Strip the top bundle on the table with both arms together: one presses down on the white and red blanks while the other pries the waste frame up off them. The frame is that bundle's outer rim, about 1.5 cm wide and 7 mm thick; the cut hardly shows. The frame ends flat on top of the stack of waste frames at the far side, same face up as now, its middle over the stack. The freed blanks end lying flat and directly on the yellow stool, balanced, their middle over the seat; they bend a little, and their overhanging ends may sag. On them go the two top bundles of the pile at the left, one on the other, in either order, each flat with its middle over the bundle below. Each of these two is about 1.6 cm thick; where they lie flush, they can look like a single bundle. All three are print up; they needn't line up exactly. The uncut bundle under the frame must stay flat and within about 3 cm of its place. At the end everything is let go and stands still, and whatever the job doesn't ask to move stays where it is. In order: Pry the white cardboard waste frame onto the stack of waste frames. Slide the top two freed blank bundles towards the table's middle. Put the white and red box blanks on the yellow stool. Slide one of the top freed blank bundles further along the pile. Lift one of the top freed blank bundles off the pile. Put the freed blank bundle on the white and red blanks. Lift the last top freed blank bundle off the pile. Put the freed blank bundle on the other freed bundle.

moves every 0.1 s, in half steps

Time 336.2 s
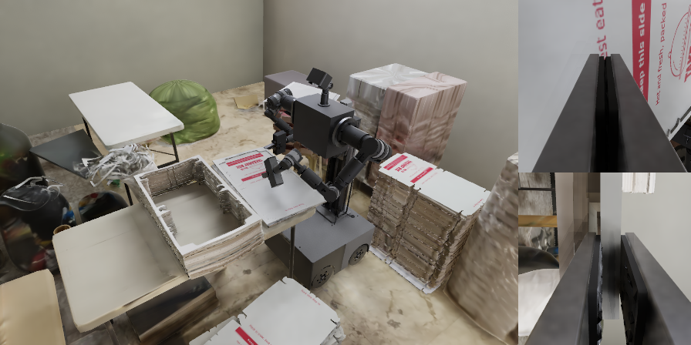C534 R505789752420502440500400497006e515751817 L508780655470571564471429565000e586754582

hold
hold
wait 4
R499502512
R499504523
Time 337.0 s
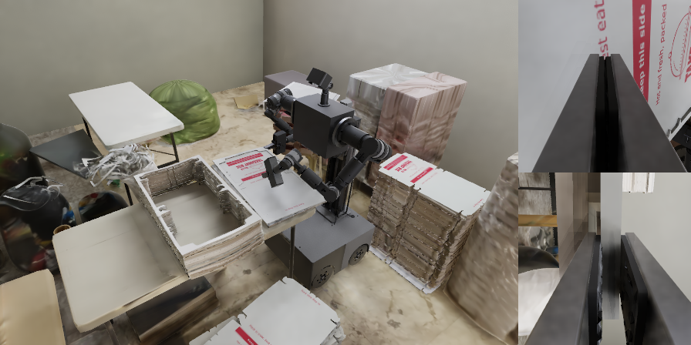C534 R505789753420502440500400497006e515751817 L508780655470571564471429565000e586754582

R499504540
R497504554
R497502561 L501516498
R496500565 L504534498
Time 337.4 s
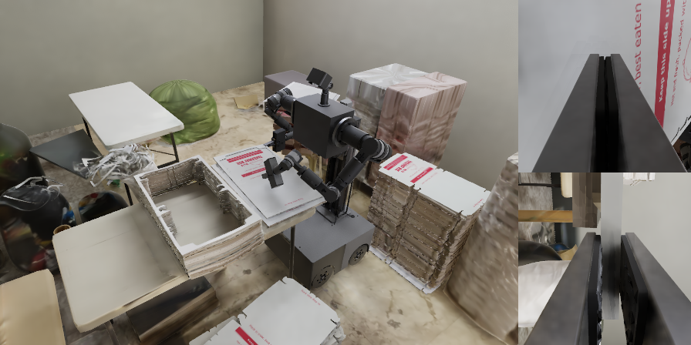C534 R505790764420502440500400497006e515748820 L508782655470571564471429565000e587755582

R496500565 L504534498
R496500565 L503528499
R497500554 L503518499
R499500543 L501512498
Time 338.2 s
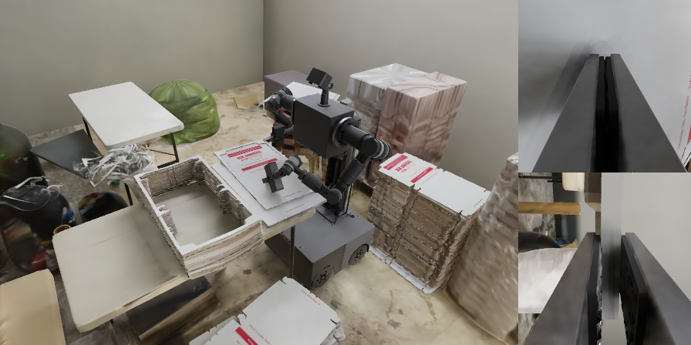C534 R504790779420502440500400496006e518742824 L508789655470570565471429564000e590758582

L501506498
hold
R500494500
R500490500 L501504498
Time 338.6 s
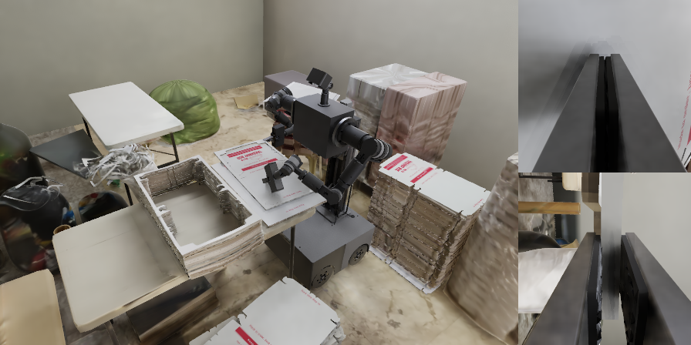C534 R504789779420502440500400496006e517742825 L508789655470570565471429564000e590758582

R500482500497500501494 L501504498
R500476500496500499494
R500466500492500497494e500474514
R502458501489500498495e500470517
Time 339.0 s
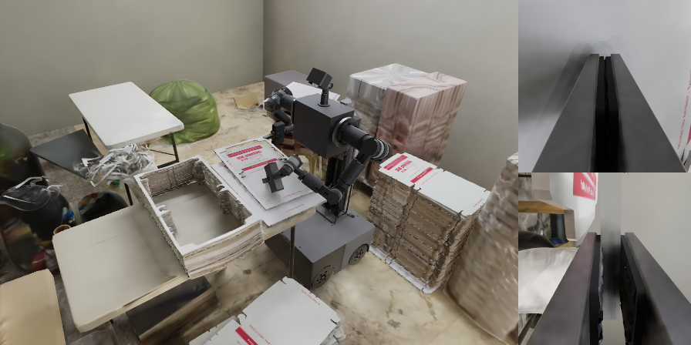C534 R504783779420501440502400496006e516738826 L508789655470570565471429564000e590758582

R502458501489500498495
R500460500486500495495
R500476500487498494495
R500494500492498494495
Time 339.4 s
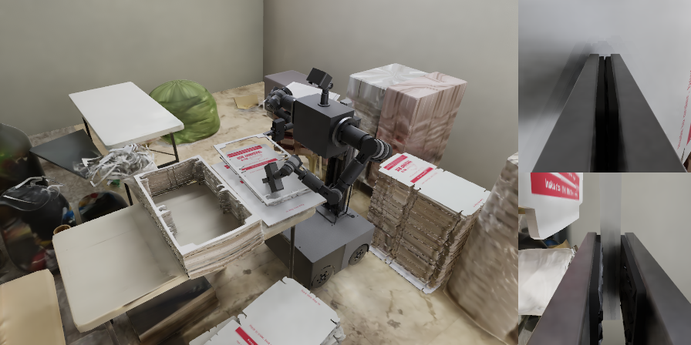C534 R504777779421499439503400498006e515735828 L508789655470570565471429564000e590758582

R501498498492500494495
R500498500492500494495
R500498500492500494495
hold
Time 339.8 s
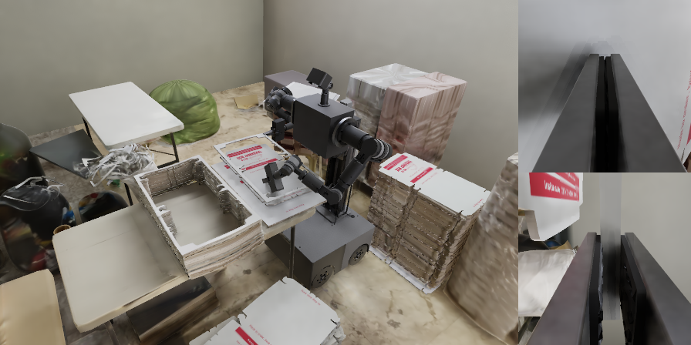C534 R504777779421499439501400500006e515735828 L508789655470570565471428564000e590758582

hold
hold
hold
hold
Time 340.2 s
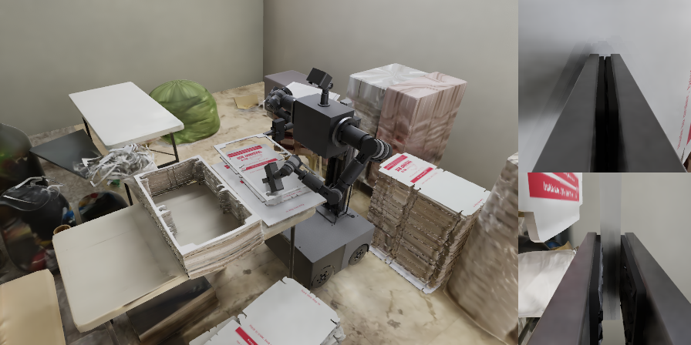C534 R504777779421499439500400501006e515735828 L508789655470570565471428564000e590758582

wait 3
L501474496499498502500
L501446488
L491420453507490505500
L482404420512480508500
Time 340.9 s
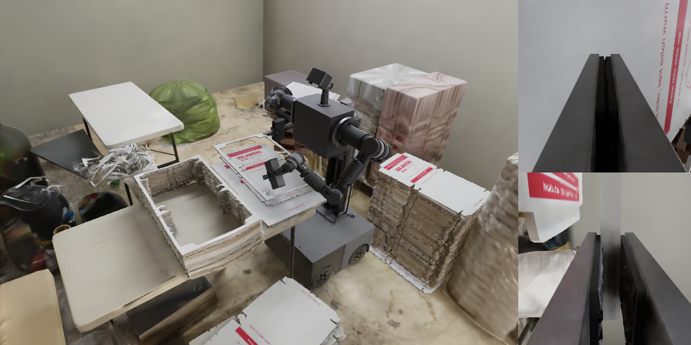C534 R504777779421499439500400501006e515735828 L507776648464568564469426560000e590756578

L476416394513474509500
Re510490507 L473430377515472510500
Re512490508 L473444370514470512500
L472452367513468513500
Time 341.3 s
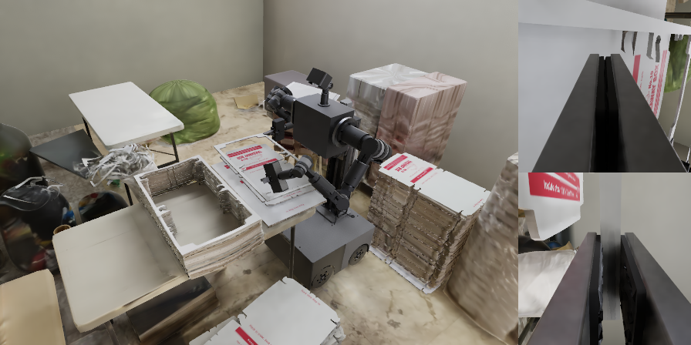C534 R504777780421500439500400501006e516733829 L501761621445557561464418544000e598756568

L477468360513466513500
L482480359511464512500
L495498358510460510500
L503512357509460508500
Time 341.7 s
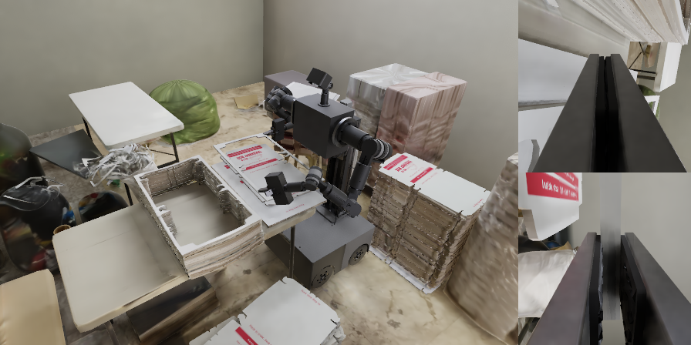C534 R504777780421499439501400501006e516733829 L498758590425546547462411526000e611760564

R486490503498494503495 L514534362507460505500
R471478507495490507495e482468509 L522548365504458501500e558536525
R437464500493488510495e460452509 L532566372504458498500e557538537
R409454491492488512495 L540572382507460497500
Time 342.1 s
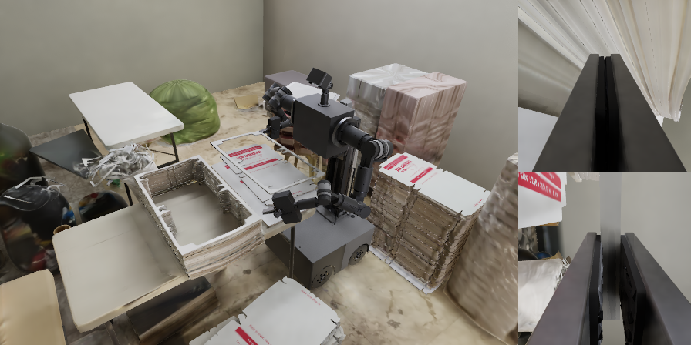C534 R494771780425493434505400506006e510726830 L504769561413544522457410510000e624767568

R388452476491494513495 L547584389506460495540
R377456464491500513495 L550588396505460493540
R374460455490504510495 L555592399505460493540
R374464450492508509495 L557592403505460496531
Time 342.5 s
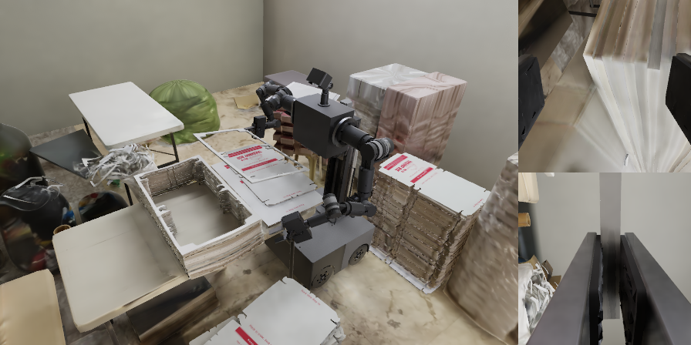C534 R468763771426482436513402513006e499717829 L515788538412547497453412493062e634773578

R375468449492512509495 L564594410505460496515
R376470444492514509495 L569594414506460495500e511520566
R378470438493514507495 L576598421505460493500e503516570
R380470437494516508495 L581598427503458495500
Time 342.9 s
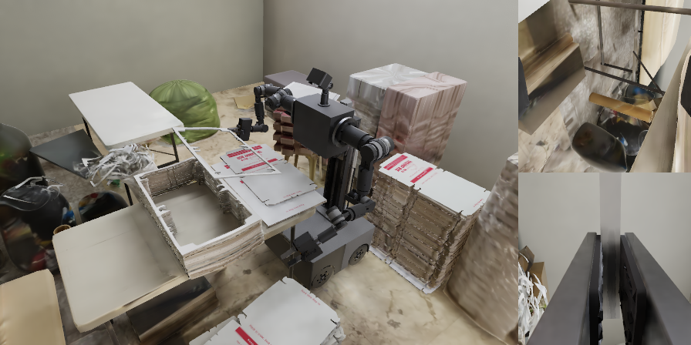C534 R441757759421474445520403516006e496716827 L530808519419551472455414475071e637777591

R385472431495514507495 L588598442502458497500
R388470423495512504495 L594598451502460497500
R396468414496510502495 L600596460502462497500
R404468407496508502495 L604592465501462496500
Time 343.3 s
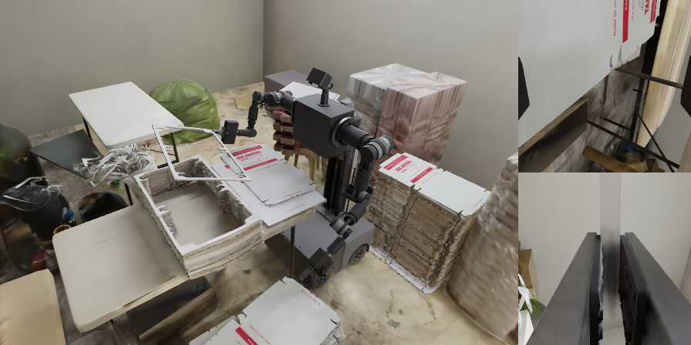C534 R417751741417471452524404516006e493725823 L551829508432553449463416462071e638778604

R417468395498504499495 L611590469500462493500
R428470385501500496495 L613584473497464493500
R447472376503496492495 L612578478497468493500
R464468369504494491495 L613574483498472492500
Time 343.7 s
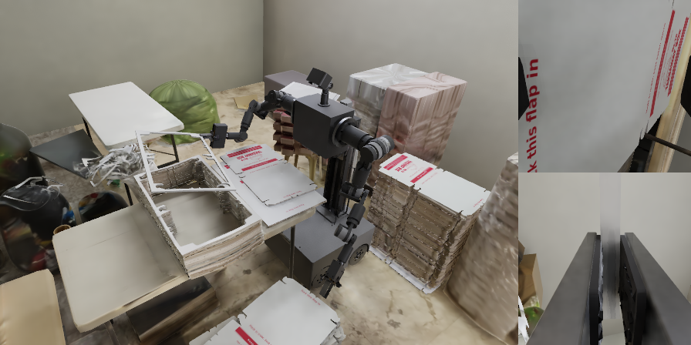C534 R403746715416476452520403513006e487737812 L576848502451555433470417454071e636777612

R483472365506488487495 L586552488497480493500
R497478362507486483495 L561534493496486495500
R509482363510484482495 L531516497498494499500
R519486363510482482495e451502423 L507502500
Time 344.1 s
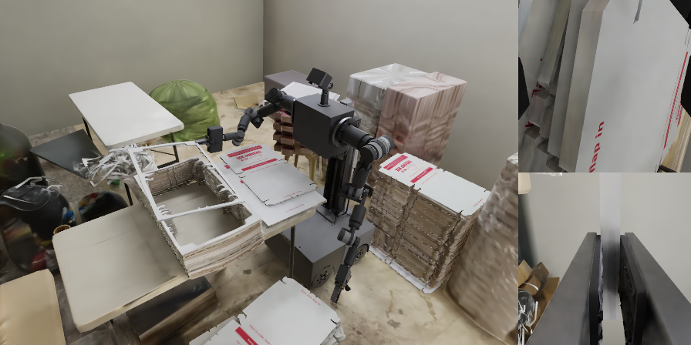C534 R403742686419491442507400506006e479743798 L587854501458556429471417452071e636777613

R532502396509486487495e459490440 L500500500
R544514428507490490495
R542522471505494493495
R538526502e494486505
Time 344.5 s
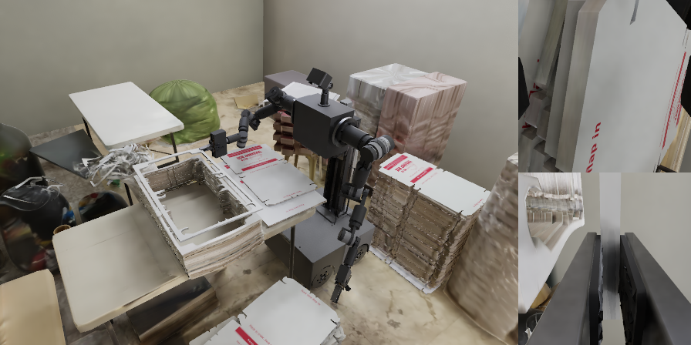C534 R412746673423498436500400503006e475743789 L587854501458556428471417452071e636777613

R518516505e492484504
hold
hold
hold
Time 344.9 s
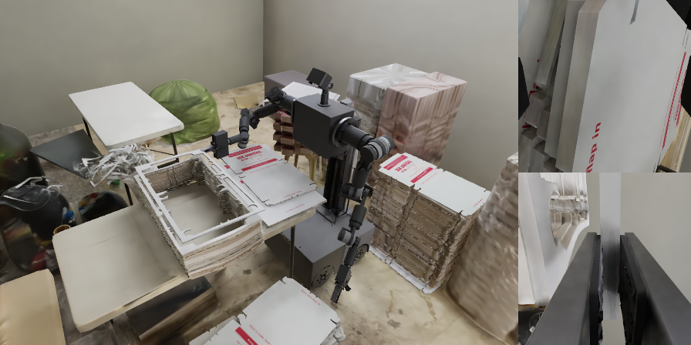C534 R413747673423498436500400503006e474741790 L587854501458556428471417452071e636777612

hold
R500512500502500501495 L490512486
R500524500 L482524473
R500530500503500499495 L479526464
R500530500504500501495e489486495 L478528461
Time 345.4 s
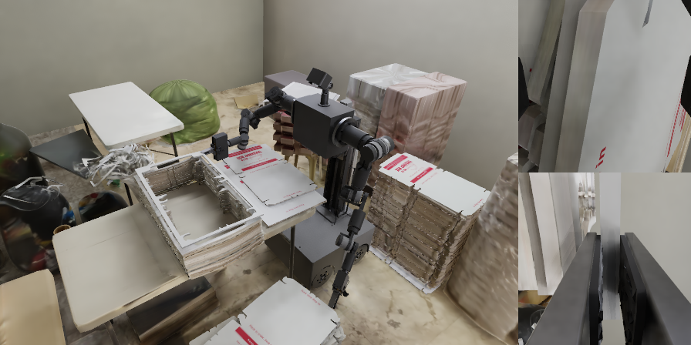C534 R413752673423499436500400501006e474742790 L583860496458556429471417452071e633777604

R501524498e486482495 L479524464
R501514498 L481520468
R499516502 L487514477
R500516500503500499495 L491510482
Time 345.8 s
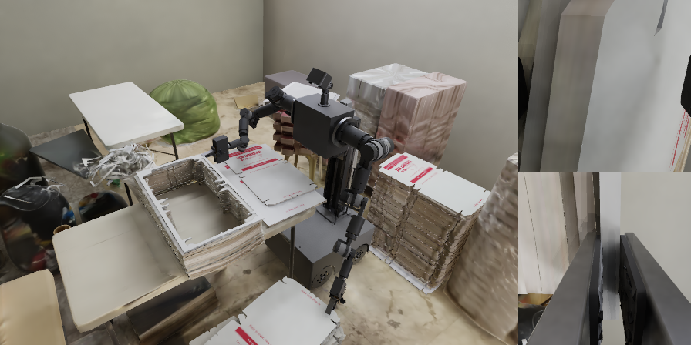C534 R413756674423500436501400500006e473740789 L580864490458556429471417452071e630776594

R500508500503500499535e492488497 L491510484
R500502500502500501535e489486498 L491510484
R500500500500500500516 L500500500
L500500500
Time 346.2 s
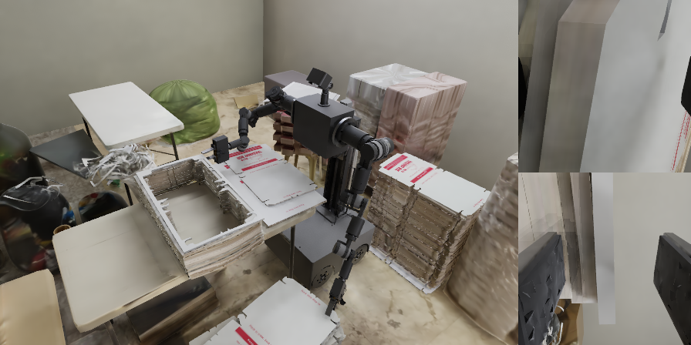C534 R414756673423500436499400502040e471739788 L579864489458556428471417452071e630776592

L501496496
hold
hold
hold
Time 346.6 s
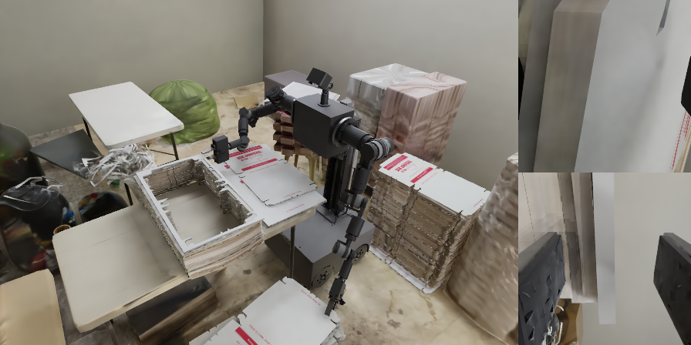C534 R414756673423500436500400501040e472739788 L579864489457556429471417452071e630776592

R510500510502500501500 L502500501498500499460
R519500518503500502500 L503500502498500499460
R526500525 L501498498499500502460
R533500530 L499496497499500502460
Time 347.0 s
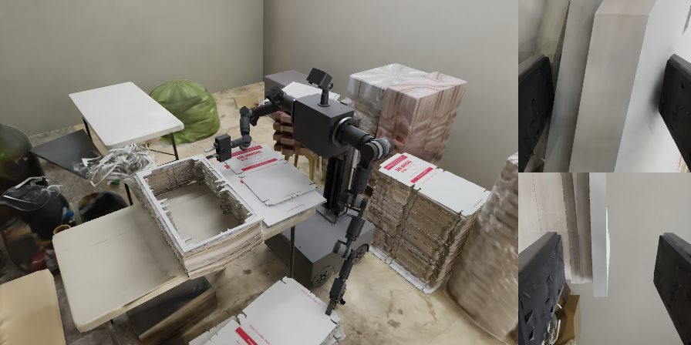C534 R418755677423499436501400500040e473739792 L580866491458557429470418452046e630776592

R529502525 L499494497500500500460
R521502519 L498496496500500500460
R510500510e497490505 L498496496
Re494490498 L499496497
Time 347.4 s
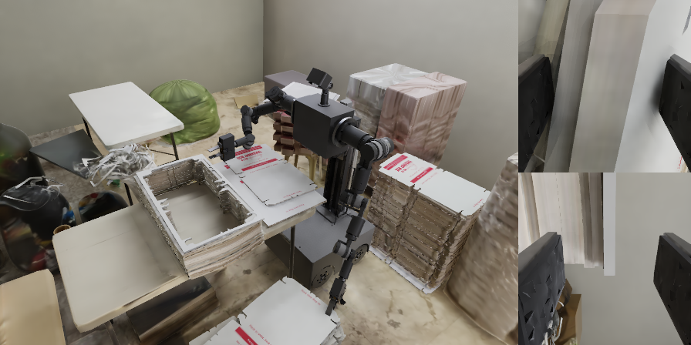C534 R422756680424500436501400499040e474738794 L580866490458557429470418452046e630776592

hold
hold
hold
hold
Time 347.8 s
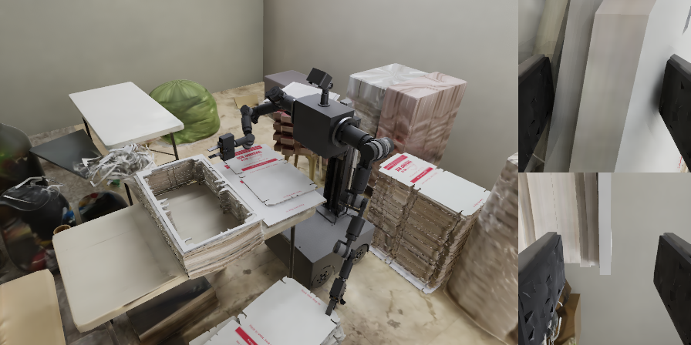C534 R422756680423500436501400499040e474737795 L580865490458557429470418452046e631776593

hold
R476502510499498502500 L504500505499498502490
R450502519498496503500 L509498508496498502490
R437498554495494511500 L514498512
R434494583493494514500 L517500514496500502490
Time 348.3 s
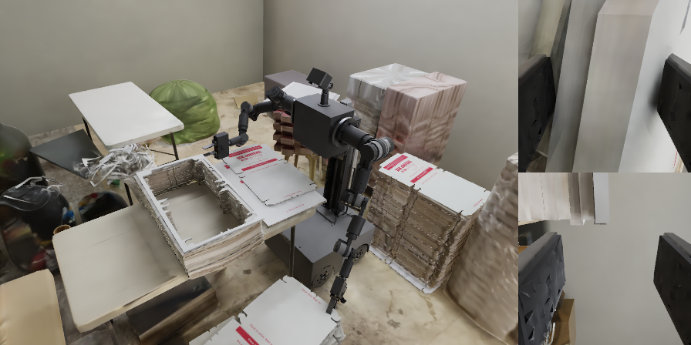C534 R411755688426493433505400504040e475732801 L581864492457554428472416454044e632777595

R471490613494498520500 L521502519496498502490
R509484635491502523500 L524502521496498502490
R538482635491504523494 L524502521496498502490
R559482630493506522494 L525502520496498502490
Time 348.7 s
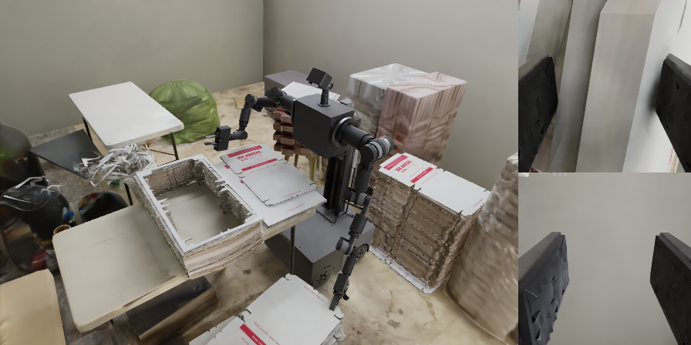C534 R415751716427476435522403511036e482724814 L585864496457551425474414457043e637778599

R573484623494508520500 L524500521496498502490
R581482619495510518500 L526500523496498502490
R590484613493510517500 L526500523
R595484606493510517500 L527502521497498501490
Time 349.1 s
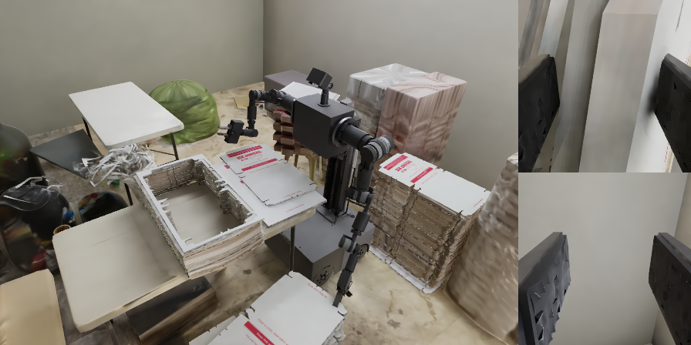C534 R433747742428462442536408515035e488720821 L590864500457548423476412459041e641778603

R603486597495508514500 L526502523496498502490
R612488588494508513500 L526500523
R622492574493508510500 L527502524499498502490
R630494562495506507500 L526502523496498502490
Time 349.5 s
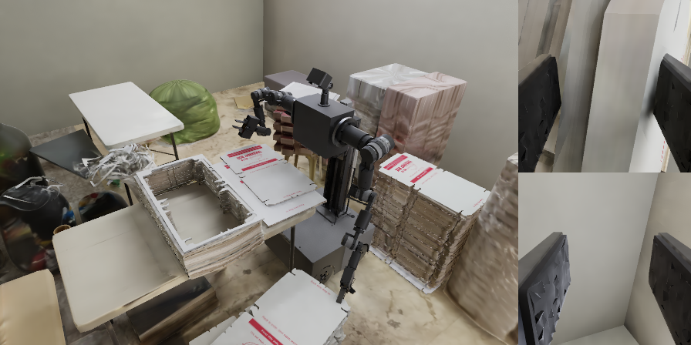C534 R459744760429453448546413515035e492723823 L595863505457545422477411461040e645778607

R635498539496504502500 L526502523
R641502521496504499500 L527500521499498502490
R641506500495502497500 L527500521497496501490
R641508485495500494500e579580494 L526502523
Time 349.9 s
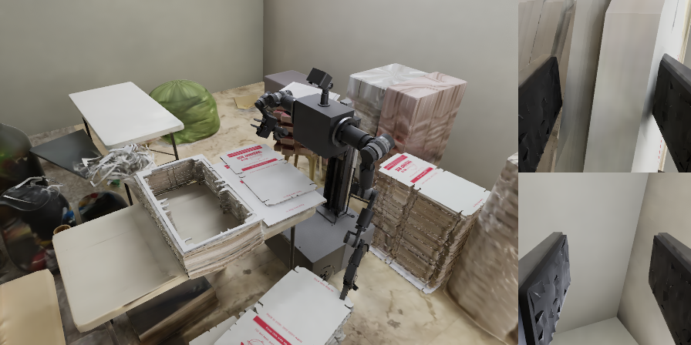C534 R489744763427451451547413516035e501738820 L600863509458543420479410463039e648777611

R638512471495498489500e597572496 L526502523499498502490
R636518460500496486500 L529502522
R630528448504492481500 L527502521499498502490
R626538441506488477500 L524502521
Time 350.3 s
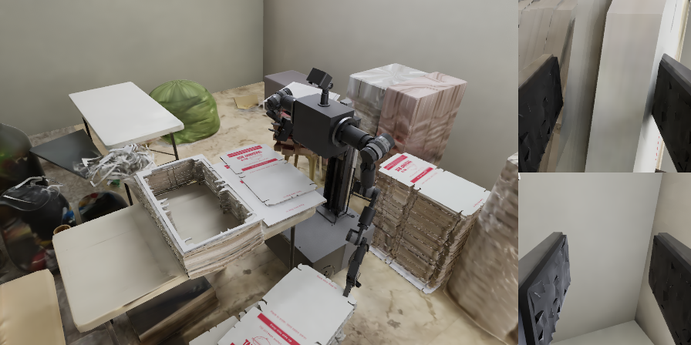C534 R518750753425461447536408517035e521752817 L605863513458542419480409464038e652776614

R616548429511484474500e606520490 L514500512
R607556421514482469500e600502498 L505502503
R596566416524478465500
R589572408528474463500
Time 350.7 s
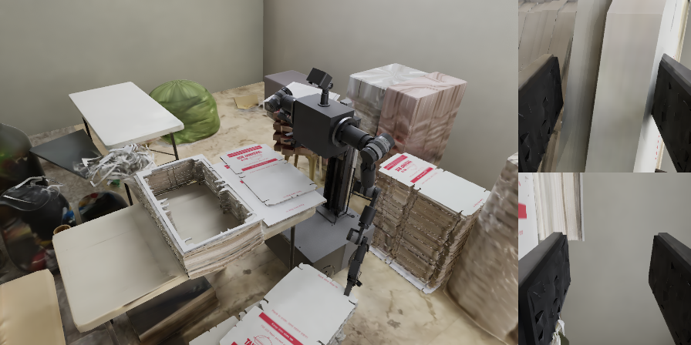C534 R541763735428488432511401507035e539755815 L606863514458542419480409464038e653776614

R575576411531472465500
R564576413533472467500e523480516 Le511500495
R543556437526478476500e520474521 Le512500493
R524538461517486485500
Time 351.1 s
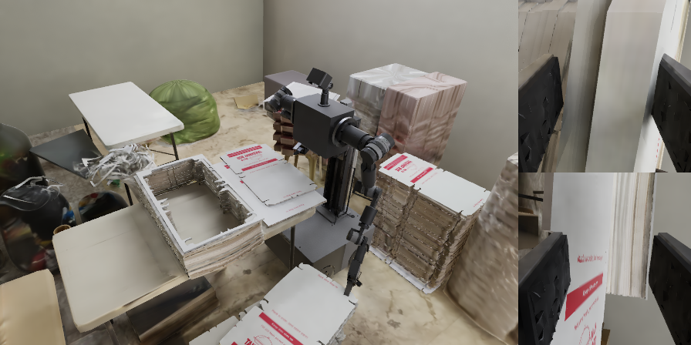C534 R554777719442518420490402485035e544752817 L606863514458542419480409464038e654776614

R510518482507494493500
R502504497e504494505
hold
hold
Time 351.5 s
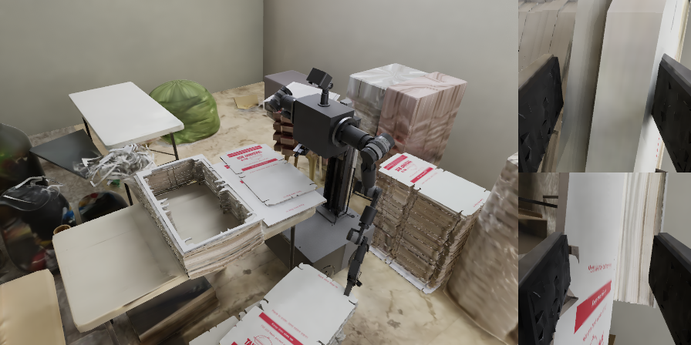C534 R553779718443520420489402483035e544752817 L606863514458542419480409464038e654776614

hold
hold
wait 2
R497512493495504504500 L500500500499498502522
R495522487490506508500 L500500500499498502522
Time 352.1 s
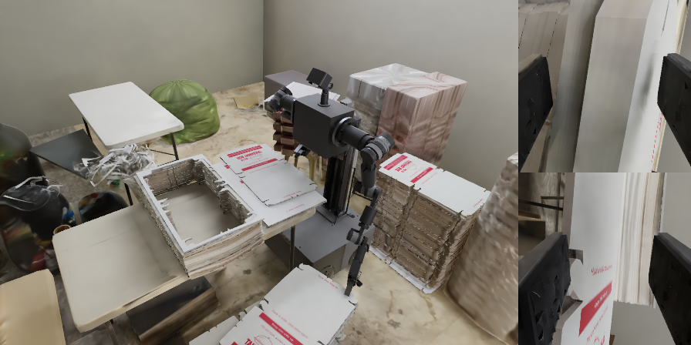C534 R554780717443517420490402486035e545753815 L606863514459541419482409463054e654776614

R491528482489508509500 L500500500499502497511
R490534479488508511500e528522466
R490534476488508511500e529520464 L509492523
R487532477488510511500 L519482547500502500500
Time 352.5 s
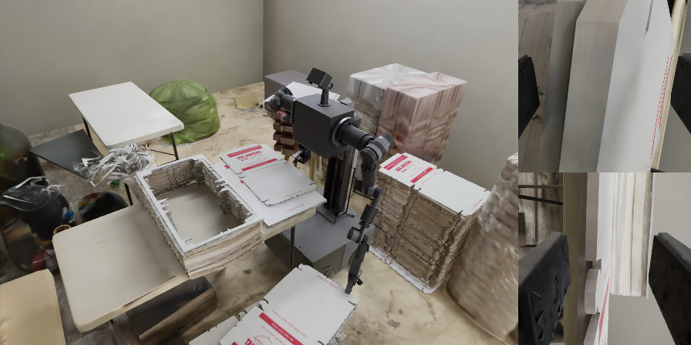C534 R552788713437505423497400495035e550759808 L607861517458540419481409464061e656775617

R476522464490506508500 L510480570500512500479
R462512452494504505500 L498480588498522499479
R463506458 L478488592499530497493
R467502463 L465496590499534497500
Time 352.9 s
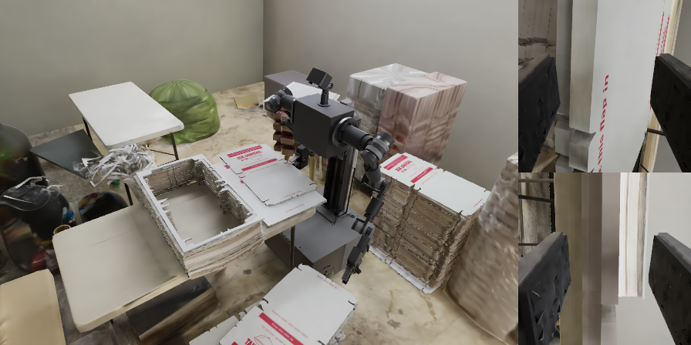C534 R545790704434500424500400500035e549764801 L604856534444539427476408469041e666771624

R474500470 L462498566501524498500
R480500476 L467502545504514498500e519492501
R489500488500500500465 L481504524502506497500e511496498
R497500498500500500465e507496505 L499506509
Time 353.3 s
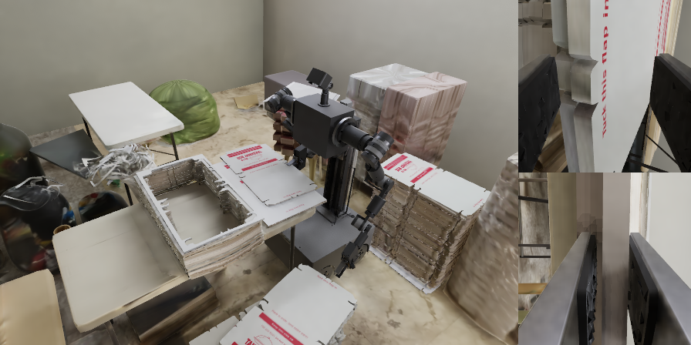C534 R541790700434500425500400500008e547765800 L599856542438540432473408471041e670769624

R500500500500500500489e507494505 L501504503
R500500500500500500495 L501502503
R500500500500500500495 L501502503
R500500500500500500495 L501504503
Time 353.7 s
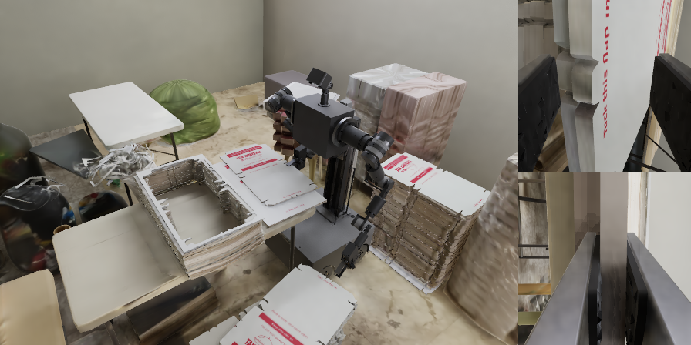C534 R541790700434500425500400500006e548764800 L599856542439540432472408471041e670769624

hold
hold
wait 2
R500478500
R500458500
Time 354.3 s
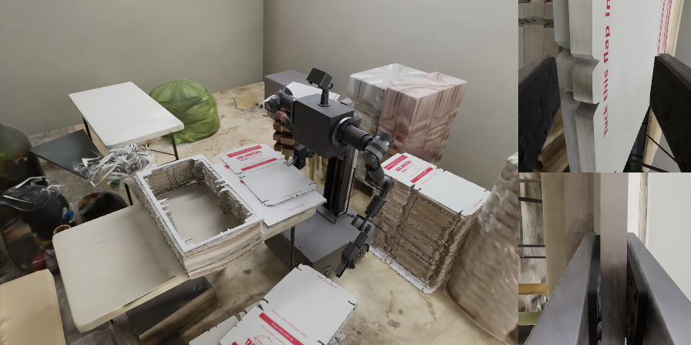C534 R541788699434501425499400500006e548764802 L599856542439540432472408471041e671769624

R502444501
R500432500
R500436500
R502442501e525468531
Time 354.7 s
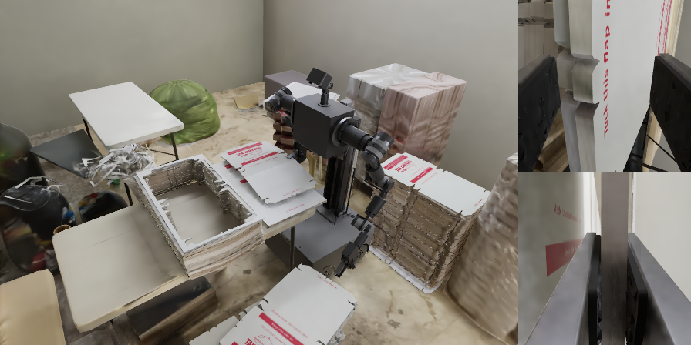C534 R541775700435501424498400500006e549760806 L599856542439540432472408471041e671769624

R502466501e523474523
R501492503
hold
hold
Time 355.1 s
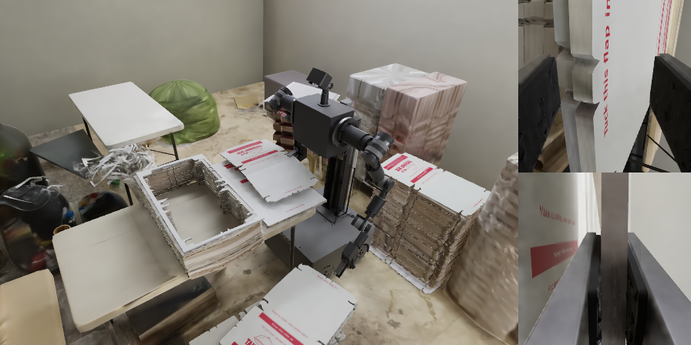C534 R542773700435502424497400500006e551757809 L599856542439540432472408471041e671769624

R500496500
R500496500
hold
hold
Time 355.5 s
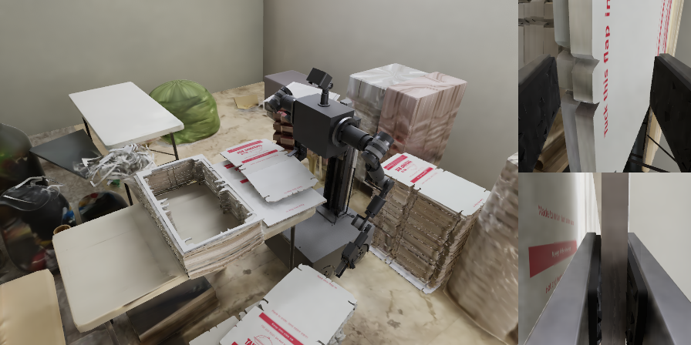C534 R542773700435501424499400499006e551757809 L599856542439540432472408471041e670769624

hold
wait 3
R495492521500502500495 L486510500
R489486544500504500495 L470520499500498500500
R482478575500508500495 L464522492
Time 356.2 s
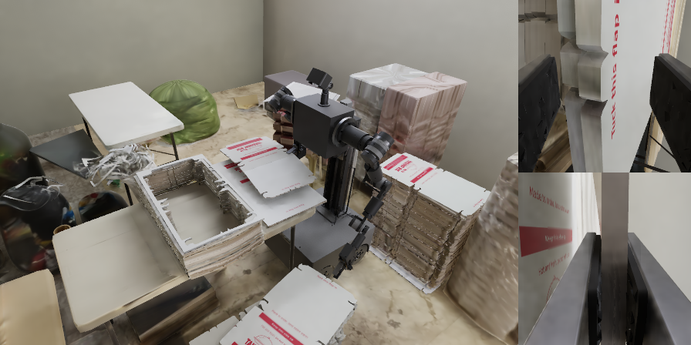C534 R540770706432501426499400500006e550754813 L595859542439541432472409471041e667771623

R478472596500512500495e499436562 L464522490501498503500
R470468618502514501495e494420569 L471516490
R465464633503516499495 L479510488
R458466636501518498495 L483508489
